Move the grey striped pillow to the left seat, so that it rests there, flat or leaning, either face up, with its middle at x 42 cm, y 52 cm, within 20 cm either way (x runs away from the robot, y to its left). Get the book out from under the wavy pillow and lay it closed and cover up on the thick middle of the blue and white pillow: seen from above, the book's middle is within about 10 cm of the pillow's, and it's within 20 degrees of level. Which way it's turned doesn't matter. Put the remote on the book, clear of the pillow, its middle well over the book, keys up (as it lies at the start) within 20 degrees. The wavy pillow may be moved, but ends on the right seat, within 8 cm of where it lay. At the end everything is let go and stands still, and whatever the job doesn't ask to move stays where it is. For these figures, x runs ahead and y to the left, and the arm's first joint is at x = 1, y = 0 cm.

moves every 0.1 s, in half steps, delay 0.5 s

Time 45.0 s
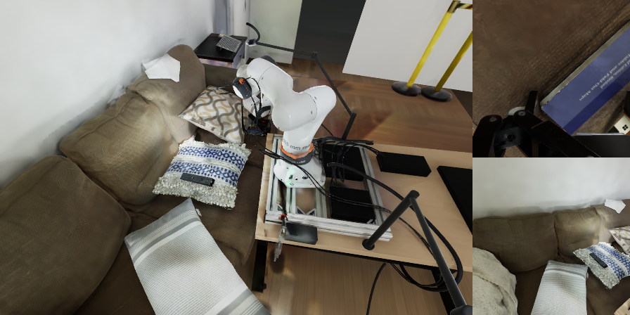C545 R541773581489598515445482581088e520626500

R468474536514498509500
R465470533516498512500
R464464532519496515500
R460458530521496518500
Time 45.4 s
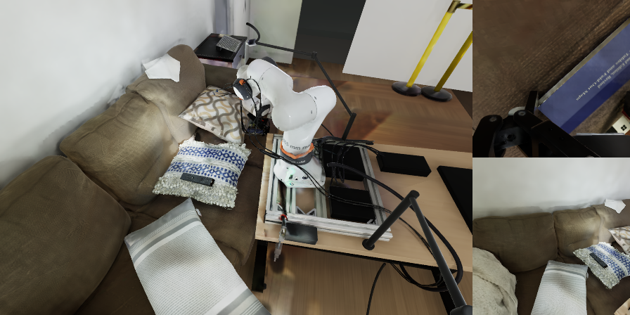C545 R540773584490598515444482581088e520627500

R457452530523496520500
R457448527527496522500
R454442527530494522500
R454438527532494525500
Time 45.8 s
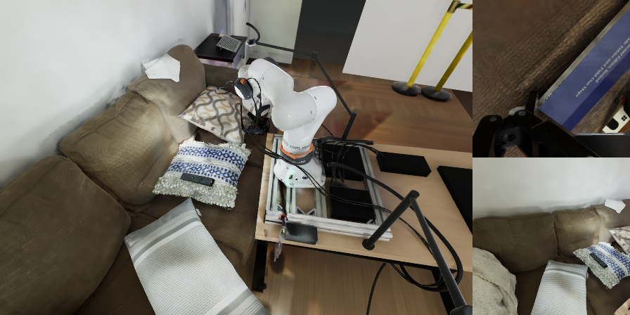C545 R540772588488597520445476580088e522627501

R453432528535492528500e547430520
R450428528539492530500e547428517
R450422528543492534500
R447416528546484537500
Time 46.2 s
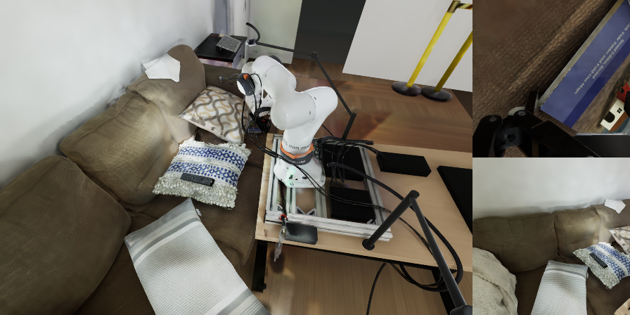C545 R540771589481593531448464577088e527624503

R446412526547478539500
R446410523547474539500
R446406523549472537500
R447408522550474539486
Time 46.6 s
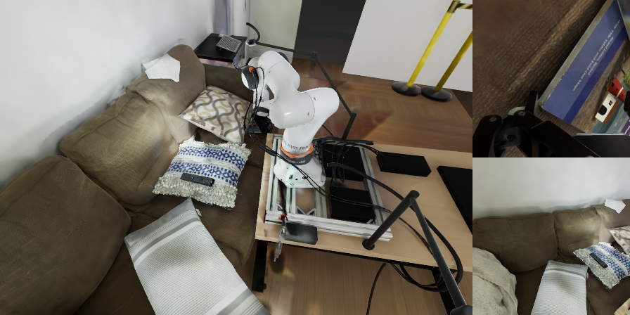C545 R540768589473585544453448571088e533620506

R452412521548474540486
R450420525547474541476
R445428532547474541486
R445442537541472538473
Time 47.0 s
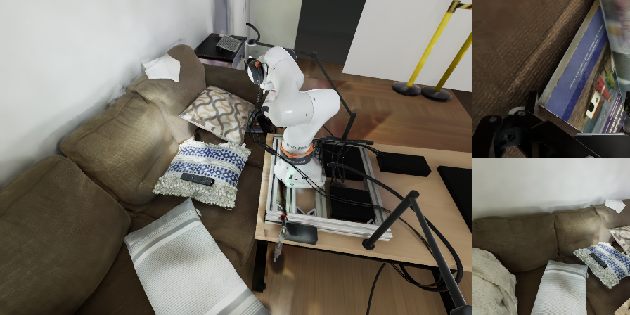C545 R540765588456571554456430557088e540617508

R442450543540470537481
R438460551535470534472
R437466555531470529482
R443476547524470521468
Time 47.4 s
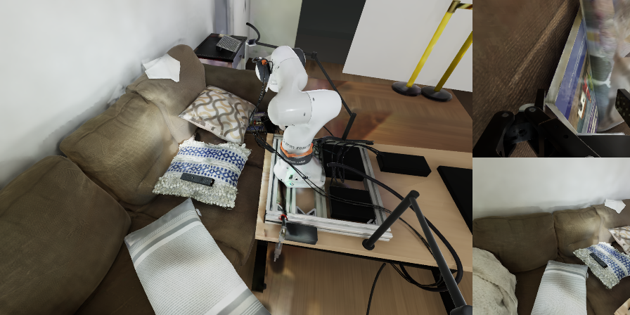C545 R541761585441553560464415540067e549619509

R452482534517470517476
R458478528513476515468
R461472526509484513478
R460466527508488512486
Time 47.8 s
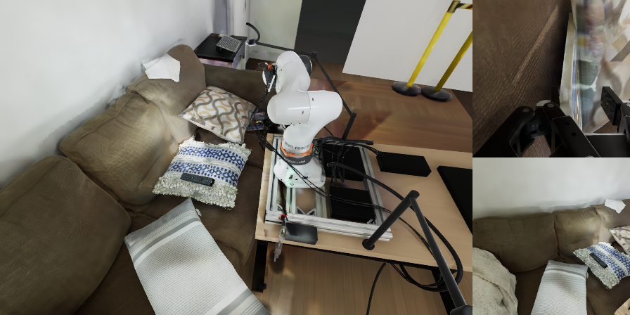C545 R541761586429537559473407526040e557627509

R461468526504490507487
R461468526502492506487
R461468526502492506490
R461468526502492506490
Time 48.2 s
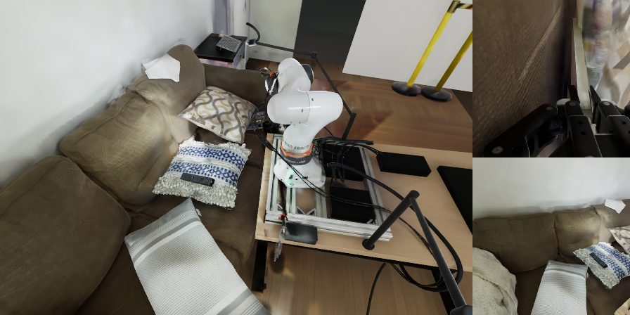C545 R540763587422531555475405518013e560634508

R461468526502492506490
R461470526502492506490
R479470518504496507490
R498472510505500509490
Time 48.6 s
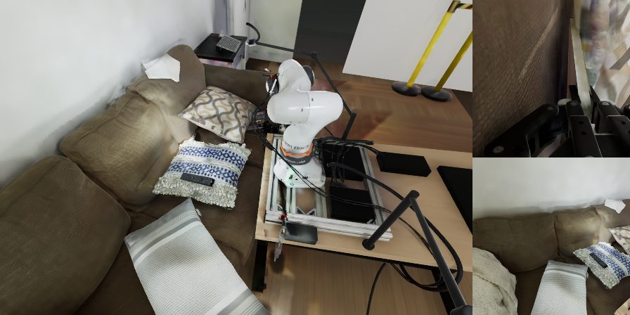C545 R540763587422530555476404517012e561636508

R526476499506504510490
R553480488509510511490
R556482488508510509490
R575486480508516509490e560494496
R583488473508516506490e564492494
R580488467508514506490
R560490466507510505490
R545492463504506505490
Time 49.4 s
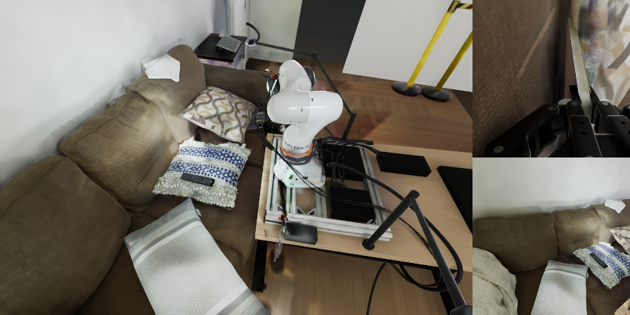C545 R542762587422526557479403515012e563636507

R529492467504504505490
R518492471
R512490474504500502490
R509490474504500502490
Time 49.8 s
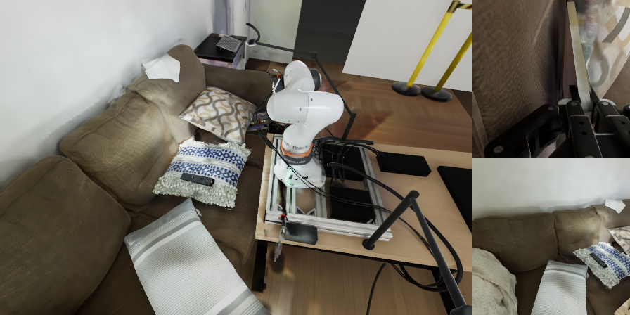C545 R554762586427522564483403514012e570637506

R509490474e526488496
R510490475504500502490e529488496
R510490475504500502490
R507490478
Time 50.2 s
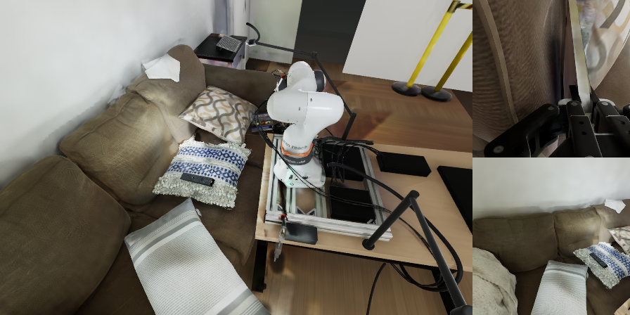C545 R559763584429521567485402514012e574638506

R497490481
R490490482
R486490483
R486490483
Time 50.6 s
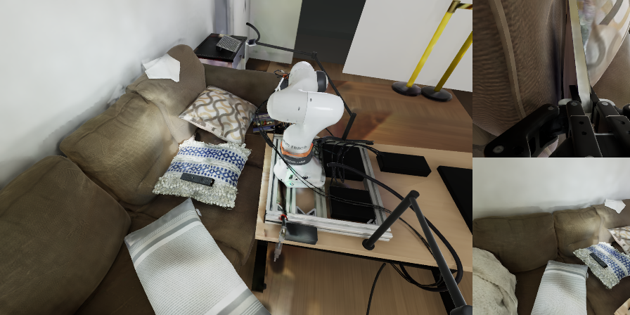C545 R562763582430520568486402514012e576638505

R486490483
R487490485
R489488488
R496488493
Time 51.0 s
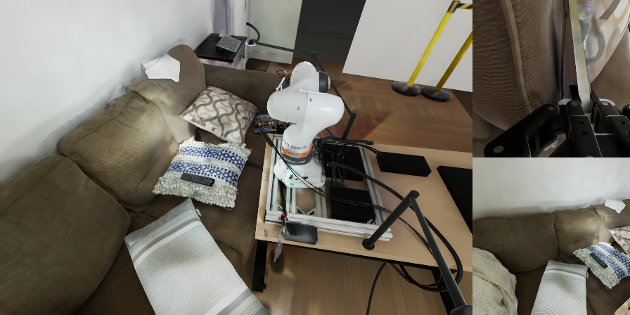C545 R564763582430520569486402513012e578638505

R500488500
R503490503
R503492503
R501496502
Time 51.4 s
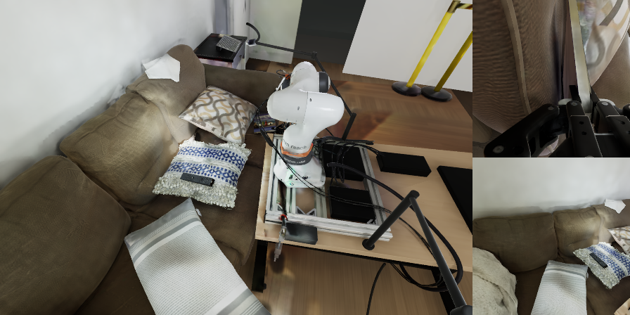C545 R562763580429519568485402513012e578638505

hold
hold
hold
hold
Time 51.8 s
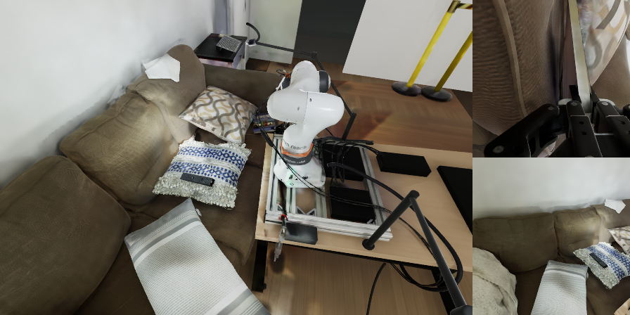C545 R562762580429519568485402512012e578637505

hold
hold
hold
hold
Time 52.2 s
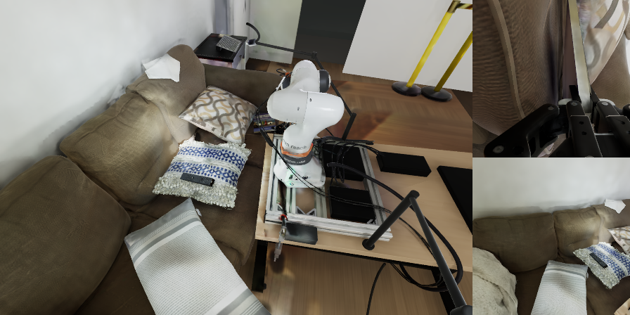C545 R562761580429519568485402512012e579636505

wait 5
R521498497504516502490
R543494494508528503490
R540468494524526506490
R530442495538518507490
R502424496543504507490
R476420497545496509490
R444432493538484510490
R421444489532474509490
R419460489524472509490e495522497
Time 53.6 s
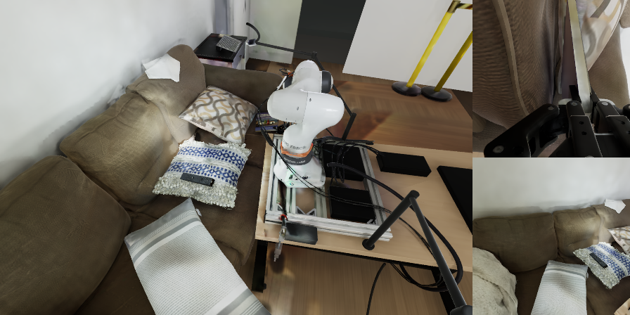C545 R566758579434510575489401504012e581636504

R416466483524470509490e490526495
R415466479524468509490
R426470477522470510490
R431478470515462502490
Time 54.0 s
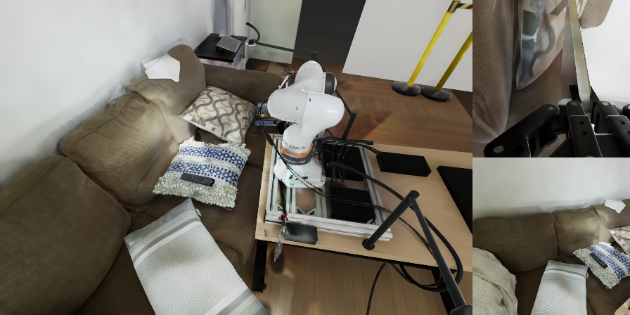C545 R561745578432491572494402482012e584637503

R432484464510454496490
R433488460504448489490
R438488459500442484490
R441488456497440481490
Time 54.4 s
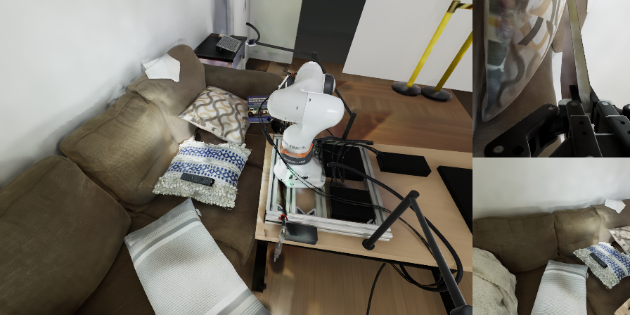C545 R549738576423479560503405470012e583638503

R443484457494440481490
R446484454491440481490e461474516
R447484451490440479490e461472516
R449484451490440479490
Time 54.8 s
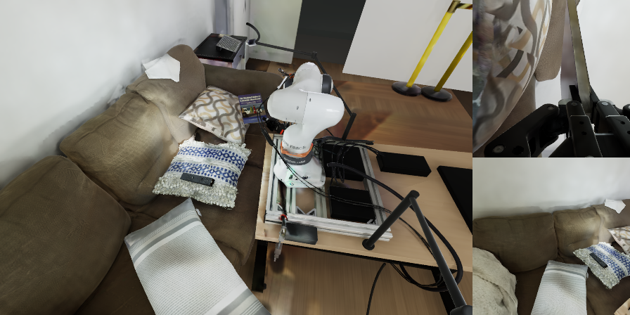C545 R541735570412478542507406466012e580638504

R452486451489442478490
R452486451490442477490
R451484450490442477490
R450484448490440477490
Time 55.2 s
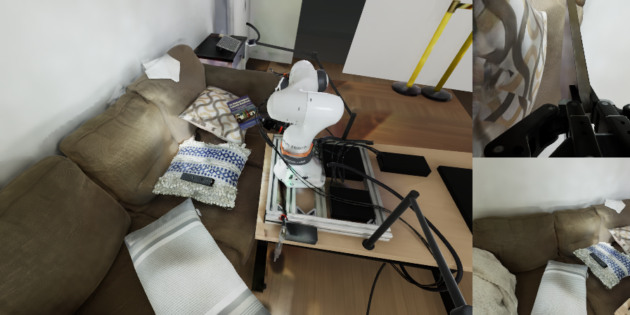C545 R533732563402486515509406468012e575636506

R451484450490442477490
R454486450490442477490
R454486450490442477490
R450488443492454478490
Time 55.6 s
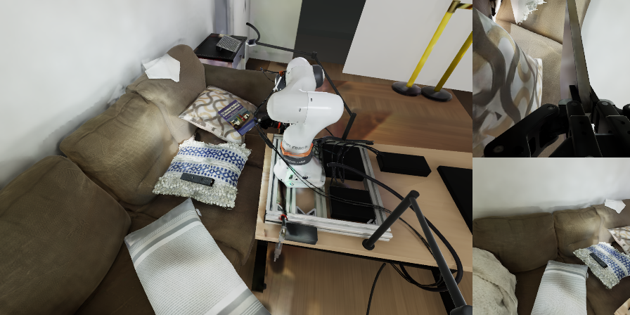C545 R526730555401495488508404472012e569632508

R445488437493464482490e436454503
R438486429494474484490e433440503
R451488444494486487490
R450490443497490487490
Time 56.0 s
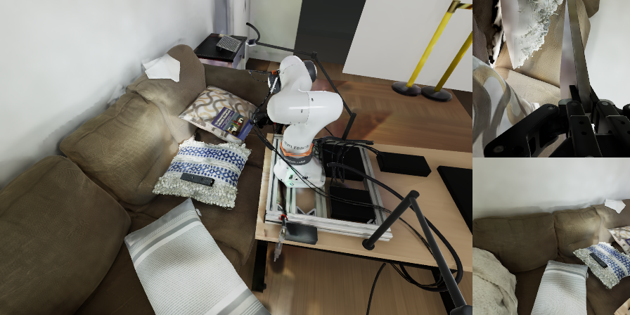C545 R519728547408503460507403476012e560630509

R446490435499490487490
R440490425501488486490
R448492437502490487490
R444490432502488487490
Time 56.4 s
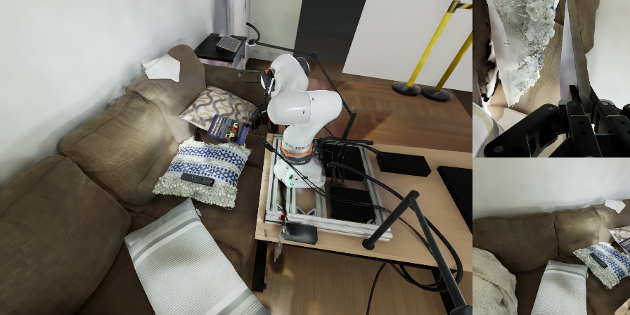C545 R511727538417506445506402480012e552626509

R444490430502488487490
R441490424501488486490
R452492436502490487490
R451492434504490486490
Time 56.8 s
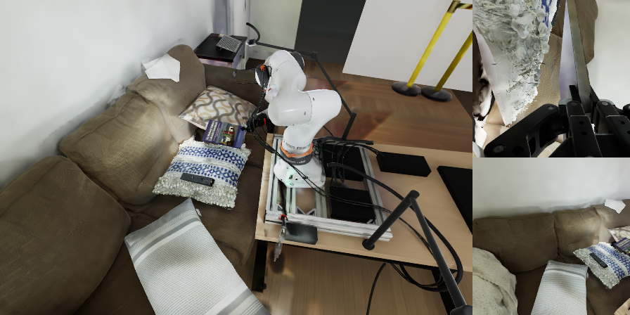C545 R505726529420508441504402481012e545621509

R451492431504488486490
R445492425504488486490
R454492439504490489490
R454496439505490488490
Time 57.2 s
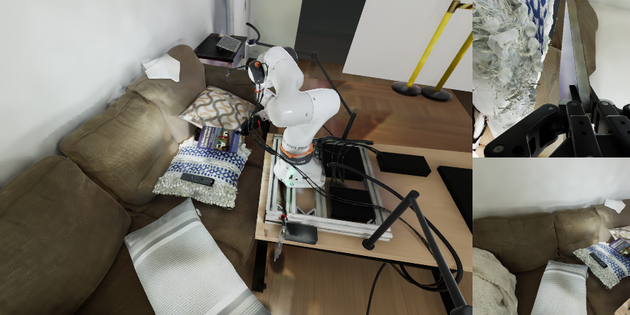C545 R497725519424510436502402482012e537615507

R460500445505490488490
R464504449505490488490
R466504455504492489490
R474504464504494489490
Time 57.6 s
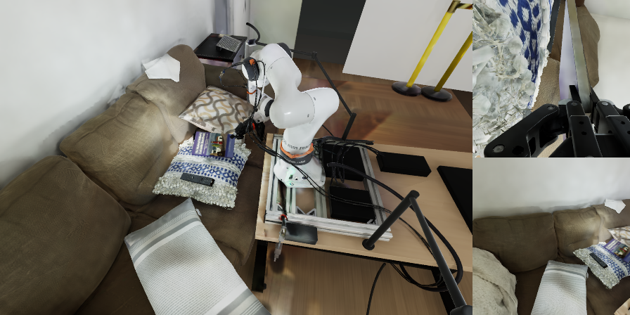C545 R489725509428512431500401483012e530610504

R484512479505496490490
R491516492505500490490
R494520500506502492490
R497522503506502492490
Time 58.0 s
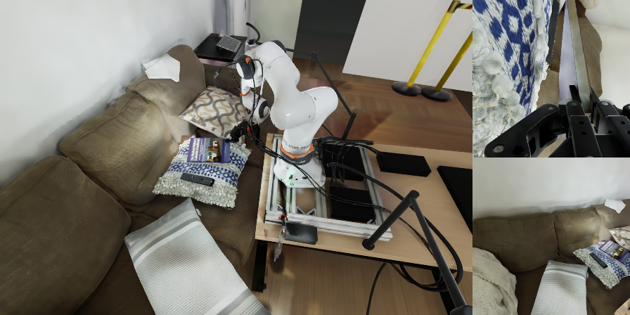C545 R483725501433514427499402483012e524607502

R494524502505502493490
R494528502505502493490
R491530502505502493490
R493528504503502495490
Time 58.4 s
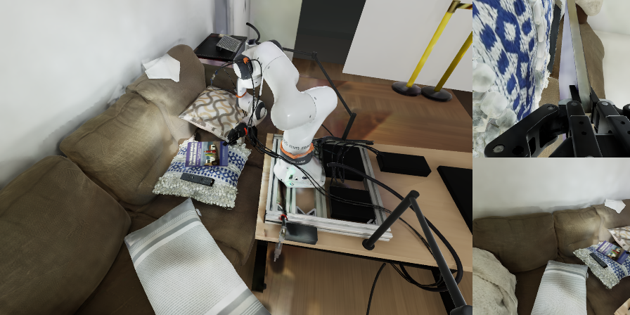C545 R482727497434515426497402482012e522607501

R491522505505502496490
R491518508505502496490
R491516511505502496490
R491516511505502496490
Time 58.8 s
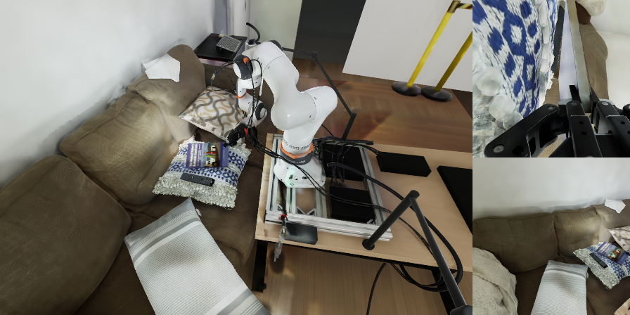C545 R482729497435517426496402481012e522607501

R491516511505502496490
R492514509
R492510507
R495508504
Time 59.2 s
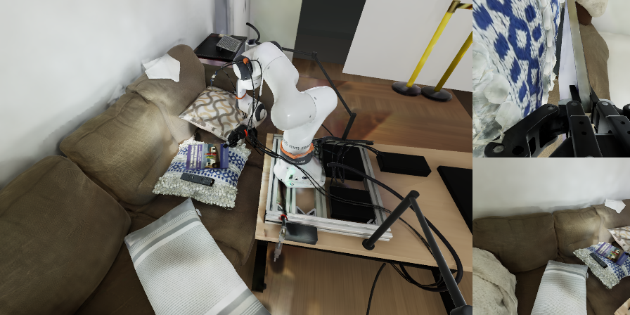C545 R482729496435517426496402481012e521608501

R498504501
hold
hold
hold
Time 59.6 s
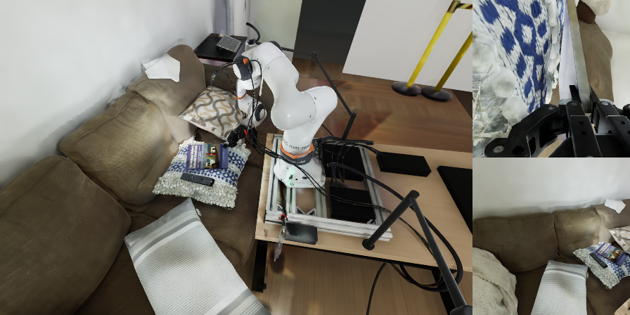C545 R481731497434519427495402479012e521608500

hold
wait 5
R495486494505500485527
R488472486512502468527
R487474482523500459540
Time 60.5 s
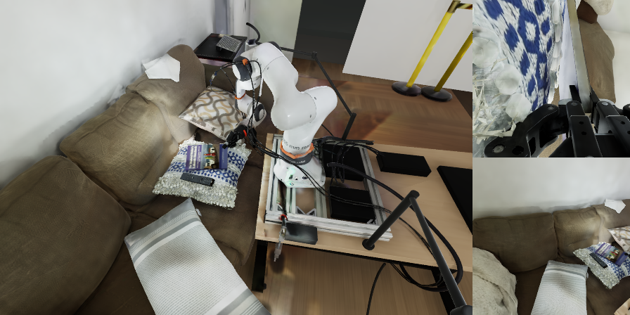C545 R481731497434519427494402479012e520608500

R485468473530500455539
R489478472536498456538
R495492470540500457529
R505502472542500460528
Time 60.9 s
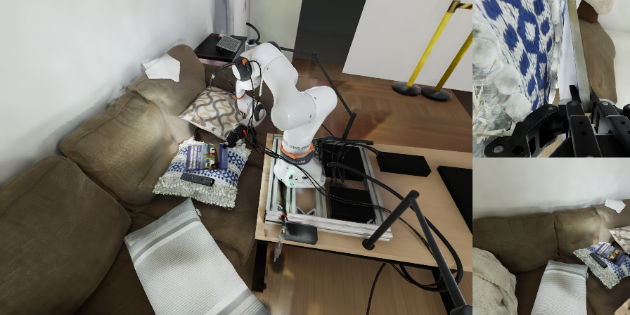C545 R480732498435523428490403478020e518605498

R513508473544500462519
R529508488542496463512
R544510504545494463500
R558506521545490463500
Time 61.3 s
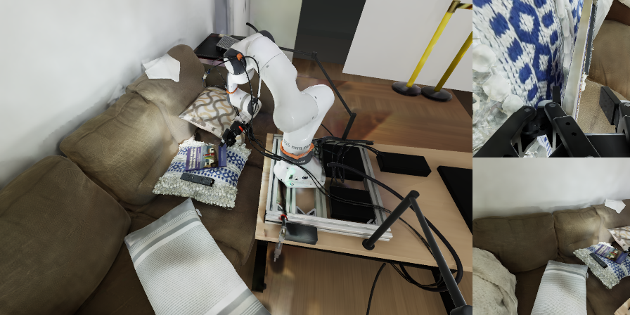C545 R477732498444548433470412462054e510593489

R567502531548490464500
R568474529548484464500
R562444520548480466500
R534420481543476470500
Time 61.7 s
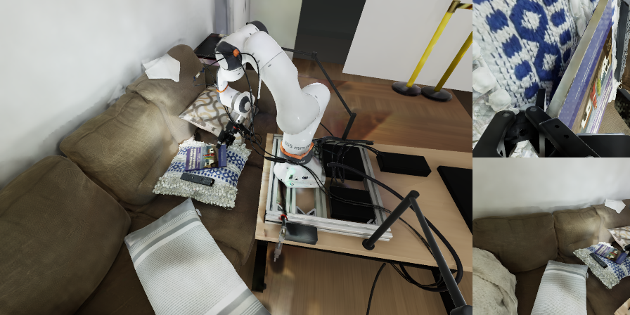C545 R476735496456570444458428445075e503583478

R506404447541474474500
R486416417533478480500
R478434399525482486500
R480452398521484490500
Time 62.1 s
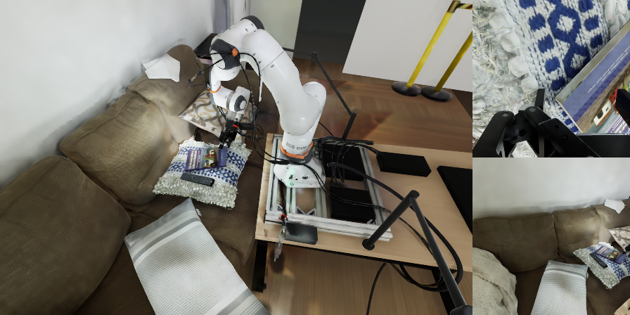C545 R483735503472587460452451427075e500576466

R495468425515488492500
R492474430515490492495
R485474431515490492495
R475472423518488493500
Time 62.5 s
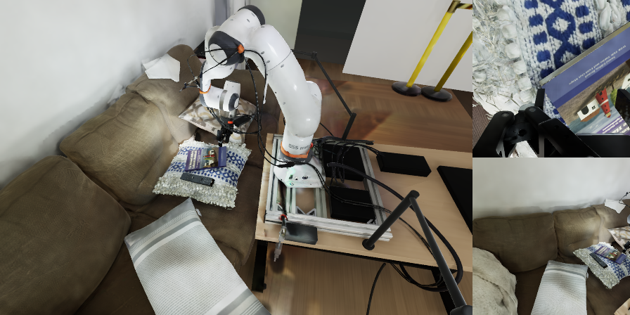C545 R478725496485596475456471415075e500566452

R480474432516488494500
R479472428516488494500
R479472428516488494500
R478470426518486493500
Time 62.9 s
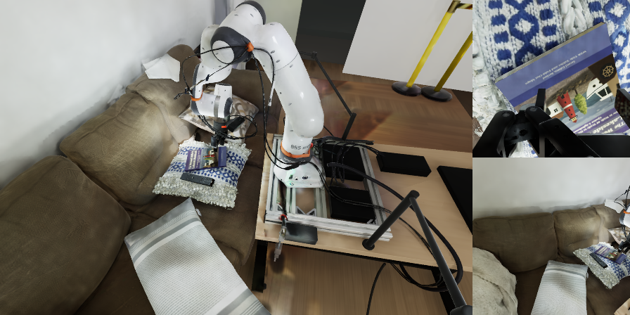C545 R474722485490598480459478412070e501561441

R483474438516488494500
R487474442514488495500
R490476453512490495500
R496478461510490496500
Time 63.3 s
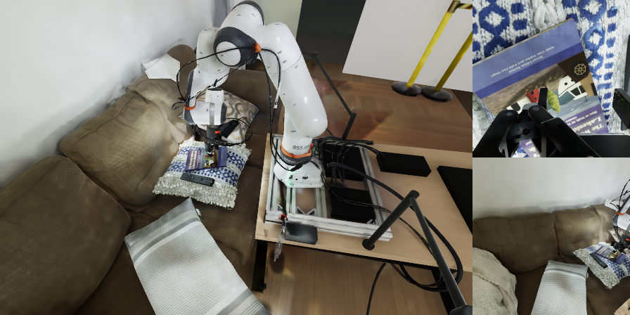C545 R467720474493599487462485409070e501559433

R496478469510492496500
R500480476509492498500
R503480482509494498500
R505482485507494499500
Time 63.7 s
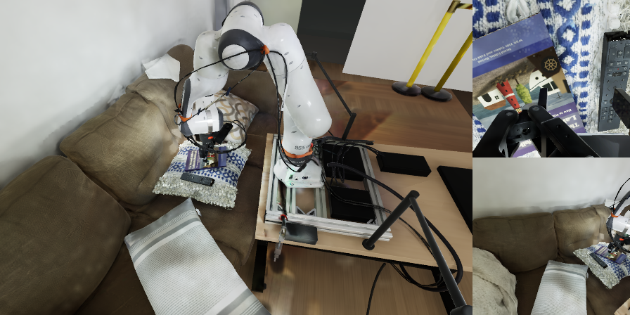C545 R462718464497600493466492406070e502558425

R507482486507494499500
R507484486507494499500
R507484486507494499500
R509484489507494499500
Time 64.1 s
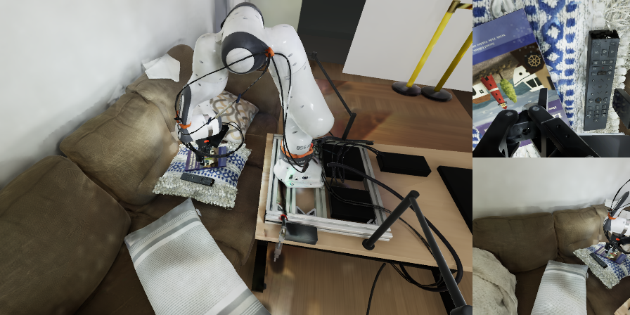C545 R459717459499600496468495405070e503558420

R510486494506494500500
R513488499504494499500
R515488502503494500500
R514488504
